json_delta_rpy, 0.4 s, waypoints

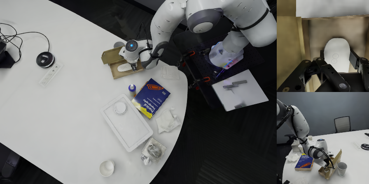R 528 -247 24, -5 -14 -99, 13 98 -14, 54. Camera 698 256 1096, -11 -26 -96, -92 39 0

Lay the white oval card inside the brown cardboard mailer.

{"arm": {"position": {"x": 5.5, "y": -1.0, "z": -4.0}, "rotation": {"roll": 0.1, "pitch": -1.6, "yaw": 2.0}, "grip": 0.76}}
